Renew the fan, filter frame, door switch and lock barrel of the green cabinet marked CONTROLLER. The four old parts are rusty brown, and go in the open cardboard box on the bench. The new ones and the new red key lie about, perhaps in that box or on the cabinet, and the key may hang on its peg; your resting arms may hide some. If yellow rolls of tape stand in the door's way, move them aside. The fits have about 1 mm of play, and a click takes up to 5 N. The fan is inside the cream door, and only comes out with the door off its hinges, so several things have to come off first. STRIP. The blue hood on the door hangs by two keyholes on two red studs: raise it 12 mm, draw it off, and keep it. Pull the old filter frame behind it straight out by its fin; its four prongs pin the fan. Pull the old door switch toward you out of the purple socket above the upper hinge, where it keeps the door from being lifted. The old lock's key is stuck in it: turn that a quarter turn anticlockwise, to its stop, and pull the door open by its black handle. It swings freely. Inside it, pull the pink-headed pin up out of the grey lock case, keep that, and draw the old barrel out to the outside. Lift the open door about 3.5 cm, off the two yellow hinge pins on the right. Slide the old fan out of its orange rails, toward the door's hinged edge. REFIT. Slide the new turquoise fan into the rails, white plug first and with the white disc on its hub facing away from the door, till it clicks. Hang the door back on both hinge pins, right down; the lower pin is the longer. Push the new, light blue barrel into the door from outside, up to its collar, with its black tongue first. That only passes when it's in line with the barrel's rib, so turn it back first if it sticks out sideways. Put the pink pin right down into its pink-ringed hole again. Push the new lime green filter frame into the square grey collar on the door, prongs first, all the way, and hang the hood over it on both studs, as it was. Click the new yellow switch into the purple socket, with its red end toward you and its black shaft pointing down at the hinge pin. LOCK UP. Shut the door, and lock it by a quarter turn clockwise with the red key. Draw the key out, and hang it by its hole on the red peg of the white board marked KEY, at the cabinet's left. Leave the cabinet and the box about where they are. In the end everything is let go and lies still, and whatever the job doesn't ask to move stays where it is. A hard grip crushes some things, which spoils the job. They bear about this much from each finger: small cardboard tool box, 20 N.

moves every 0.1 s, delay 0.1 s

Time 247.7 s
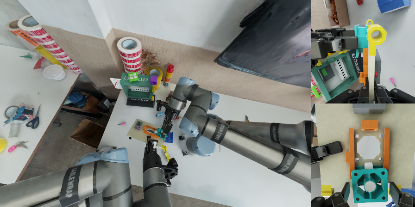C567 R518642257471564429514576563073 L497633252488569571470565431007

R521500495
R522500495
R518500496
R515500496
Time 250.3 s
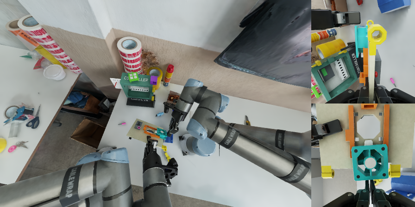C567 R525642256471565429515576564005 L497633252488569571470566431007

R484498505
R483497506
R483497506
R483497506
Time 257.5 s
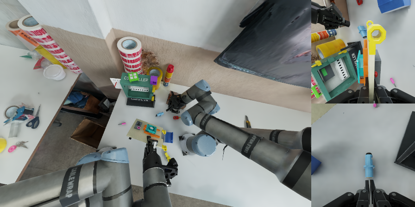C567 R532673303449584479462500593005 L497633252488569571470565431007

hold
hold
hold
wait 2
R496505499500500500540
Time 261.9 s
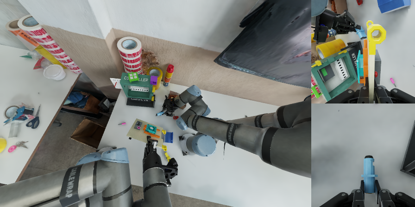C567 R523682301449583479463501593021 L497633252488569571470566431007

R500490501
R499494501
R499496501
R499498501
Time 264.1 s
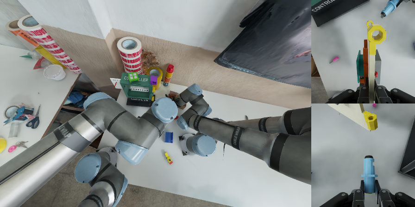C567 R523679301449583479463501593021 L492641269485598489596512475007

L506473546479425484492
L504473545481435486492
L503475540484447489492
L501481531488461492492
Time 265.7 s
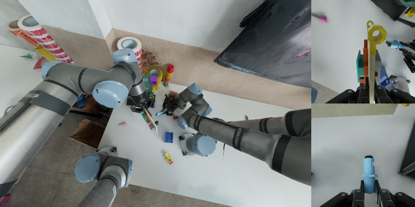C567 R522677300450584478461501592021 L493632285522592469584498554007

R488459487499494493490
R490451481499493491490
R493444476499492490490
R499439471499491490490
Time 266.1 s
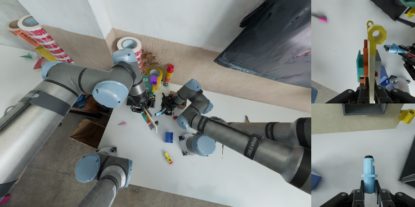C567 R519668297457586475457505590021 L493632285522592469584498554007

R505436467500491490490
R511436464500491490490
R516440464500492491490
R520446466501493492490
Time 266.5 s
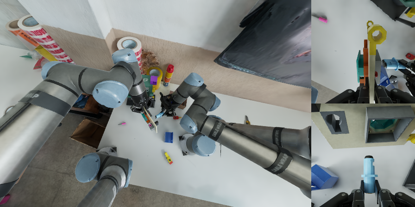C567 R520653289466590471451509587021 L493632285522592469584498554007

R520456471501494493490
R517467478501496495490
R512479486501497496490
R507487492
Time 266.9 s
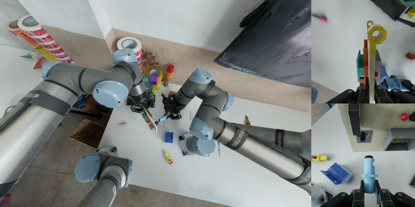C567 R525643283472591471447511584021 L493632285522592469584498554007

R504493496
R502497498
R501498499
hold
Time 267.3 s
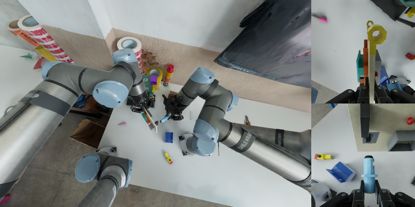C567 R526641282474592471447511584021 L493632285522592469584498554007

hold
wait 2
R496500499500500499490
R492500497501499498490
R488499495502499496490
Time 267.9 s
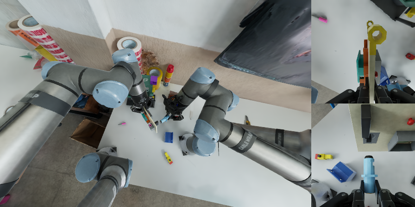C567 R525641281474592471447511584021 L493632285522592469584498554007

R485499493503498495490
R485499493504499495490
R486499493504499495490
R487499493503499495490
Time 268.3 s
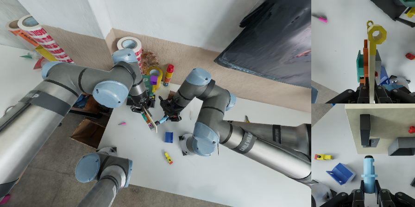C567 R522640280478594473446511584021 L493632285522592469584498554007

R488499494503499495490
R489500495503499496490
R489500495502499496490
R491500496502499497490
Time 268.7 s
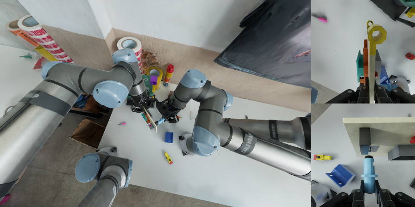C567 R519640278482595476446511583021 L493632285522592469584498554007

R492500496501499497490
R492500496
R494500497
R494501497
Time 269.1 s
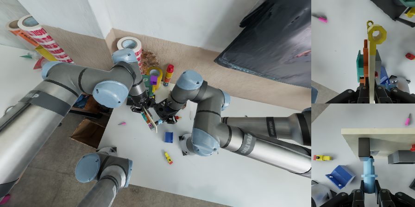C567 R517640277484596477446511583021 L493632285522592469584498554007

R494501497
R494501497
R495501497
R496501497
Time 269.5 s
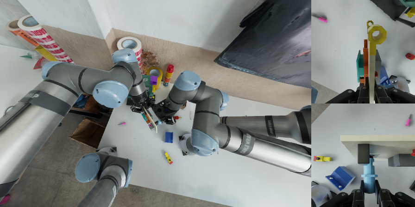C567 R516640276484596476445511583021 L493632285522592469584498554007

R496501498
R496501498
R496501498
R496500498
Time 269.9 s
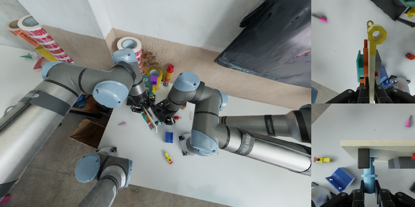C567 R515640276484596477445511583021 L493632285522592469584498554007

R496500498
R497499499
R497500498
R497500499
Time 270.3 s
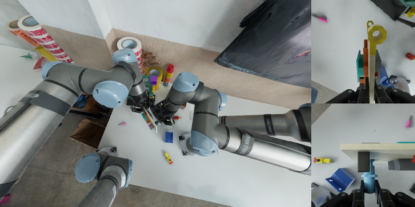C567 R515640275484596477446512583021 L493632285522592469584498554007

R497501498499500503490
R497502498498501504490
R497503498497501505490
R498504498497501506490
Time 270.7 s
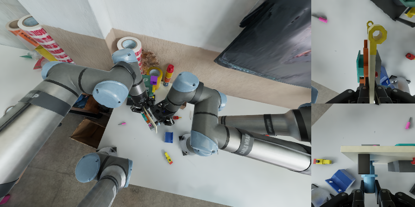C567 R514640275482595476446511583021 L493632285522592469584498554007

R499504499496501506490
R499504499497500505490
R500503499498500504490
R500502500
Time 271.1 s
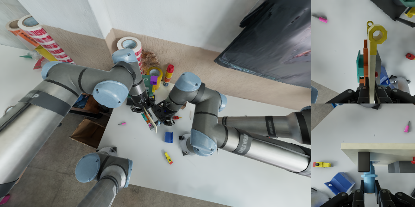C567 R514641275478594473445511583021 L493632285522592469584498554007

hold
hold
hold
hold
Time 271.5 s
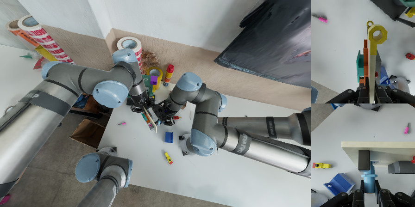C567 R514641275477593473445511583021 L493632285522592469584498554007

R499502499499501501490
R497502497498501503490
R496502496497502503490
R495502495497501503490
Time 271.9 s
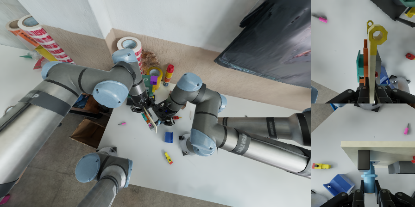C567 R513641274475593472446511583021 L493632285522592469584498554007

R494502495498501503490
R494502496498501502490
R495502496
R495501496
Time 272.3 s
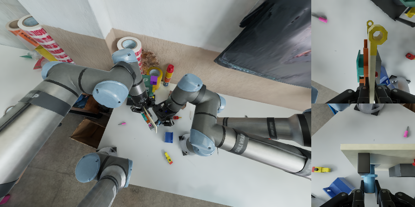C567 R512642273473592470446511584021 L493632285522592469584498554007

R495501497
R496501497
R496500497
R496500497
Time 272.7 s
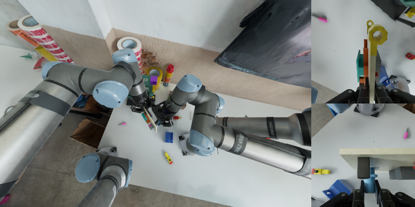C567 R511642273472591470446511584021 L493632285522592469584498554007

R496500497
R496500497
R496501498
R496501498
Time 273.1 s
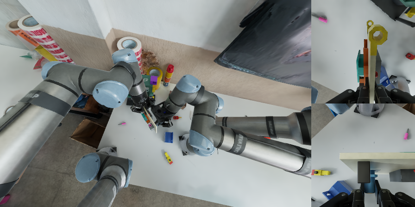C567 R510642272472591470446511584021 L493632285522592469584498554007

R496501498
R497501498
R497500498
R497500498
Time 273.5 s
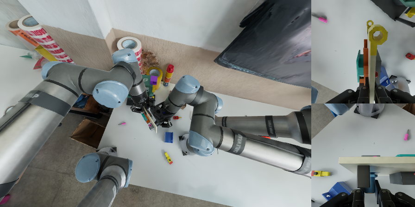C567 R509642272472591470446511584021 L493632285522592469584498554007

R497500498
R498500498
R498500499
hold
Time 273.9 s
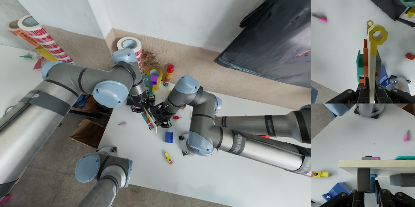C567 R509642271472591470446511584021 L493632285522592469584498554007

hold
hold
R500500500500500500514
R500500500500500500512
R500500500500500500512
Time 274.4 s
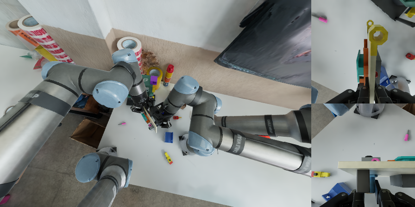C567 R509642271472591470446511584021 L493632285522592469584498554007

R500500500500500500512
R500500500500500500512
hold
hold
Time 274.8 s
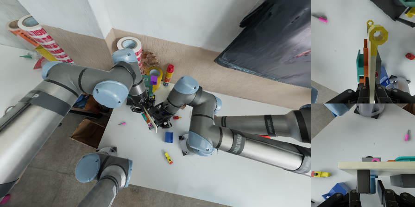C567 R509642271472591470446511584032 L493632285522592469584498554007

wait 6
R501494502
R503488503
R504483505
R506480506
R506479506
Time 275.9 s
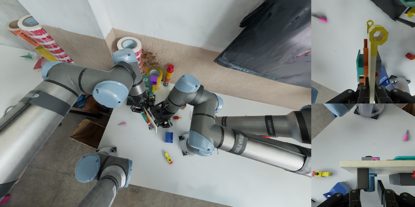C567 R509639272472591470447511584032 L493632285522592469584498554007

R507479506
R505484505
R504489503
R502494502
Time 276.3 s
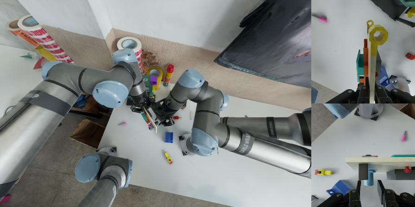C567 R511635274472591470447511584032 L493632285522592469584498554007

R501497501
hold
hold
hold
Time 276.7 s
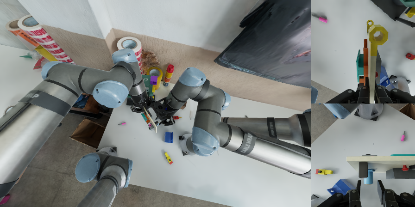C567 R511634274472591470446511584032 L493632285522592469584498554007

hold
R503498501499502501500
R511491505497507502500
R522482511493513504500
R534472515490521507500
R544463518488527509500
R549458517487531511500
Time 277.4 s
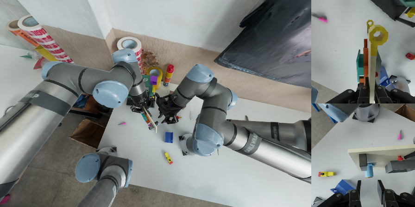C567 R517629277465588468457515589032 L493632285522592469584498554007

R549456514487531512500
R544459510489529512500
R534468506491523510500
R523478503495515507500
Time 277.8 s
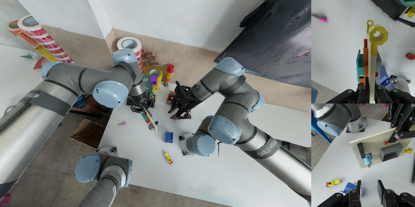C567 R529618280448580471480522595032 L493632285522592469584498554007

R513487501497509504500
R507493500498505502500
R503497500
R501499500
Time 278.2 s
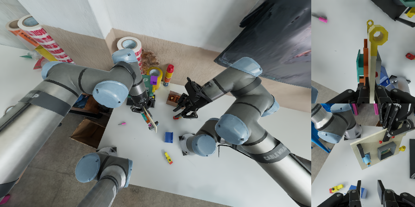C567 R531616281445578472485523596032 L493632285522592469584498554007

hold
L502497502501505501492
L507491509504517502492
L515484518506533504492
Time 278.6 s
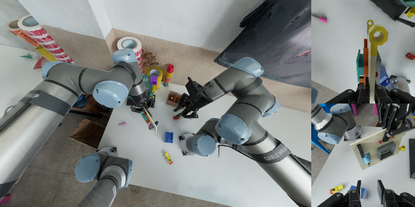C567 R531616281444578472485524596032 L494631286520593469587498550007

L524478525508546506492
L530476528509552507492
L529480525508546506492
L522486518505534505492
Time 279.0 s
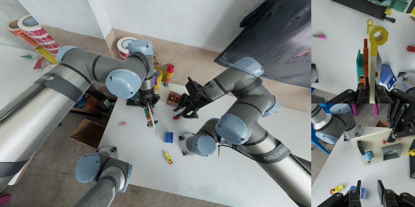C567 R531616281444578472485524596032 L499626291505595470598500518007

L514492511503521503492
L508496506501511502492
L504498503501505501492
L502499501
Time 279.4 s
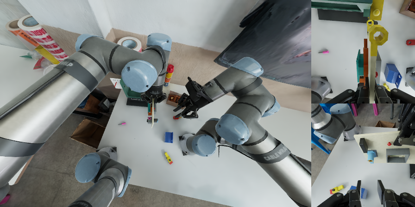C567 R531616281444578472485524596032 L502624294498596473600502501007

hold
hold
hold
L500501504
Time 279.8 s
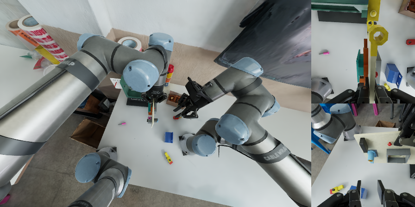C567 R531616281444578472485524596032 L502624294497596473600503500007

L500502507
L500502508499500499492
L499502510
L499502510
L500502510
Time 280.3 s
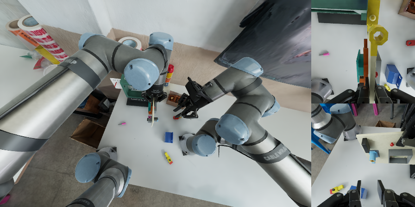C567 R531616281444578472485524596032 L502625296498596473600502499007

L500502509499499499492
L500502507
L500502507
L500502506
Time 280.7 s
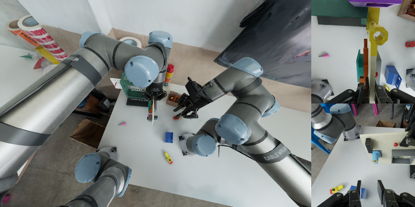C567 R531616281444578472485524596032 L502625298498596472600502500007

L500501505
L499502504
L499503502
L499504501
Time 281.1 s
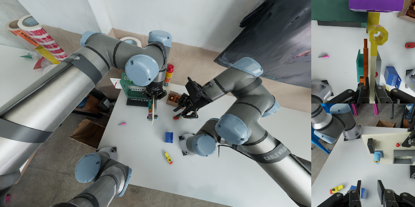C567 R531616281444578472485524596032 L502626299498596472600502500007

L499504500
L499505500
L499505500
L499505500
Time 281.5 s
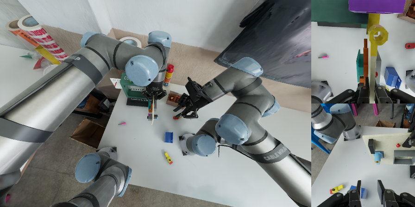C567 R531616281444578472485524596032 L502626299498596472600502500007

L499505500
L499505499
L499505499
L499505499
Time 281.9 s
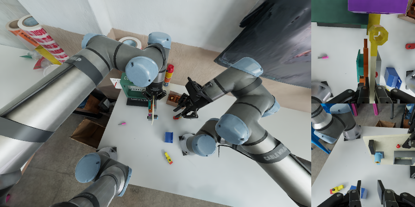C567 R531616281444578472485524596032 L502627299498596472600502500007

L499505499
L499505500
L499505500
L499504500
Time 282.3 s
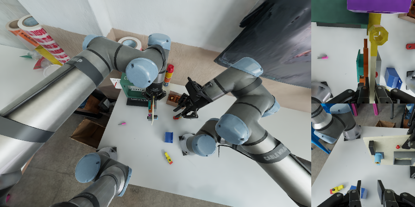C567 R531616281444578472485524596032 L502628299498596472600502500007

L499503500
L499502499
L500502499
hold
hold
